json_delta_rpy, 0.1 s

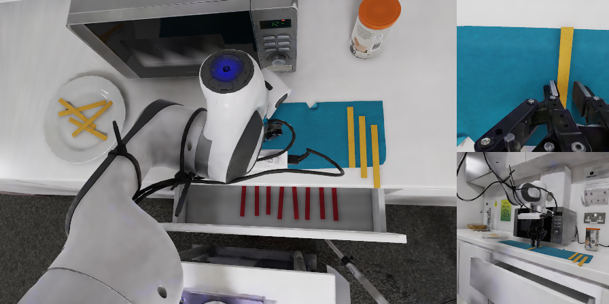R 473 -111 19, -1 0 -100, -1 100 0, 24. Camera 293 -198 714, 20 21 -96, 5 -98 -20

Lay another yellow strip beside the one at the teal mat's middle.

{"arm": {"position": {"x": 1.2, "y": 6.4, "z": 9.0}, "rotation": {"roll": 0.0, "pitch": -0.1, "yaw": -1.0}, "grip": 0.28}}
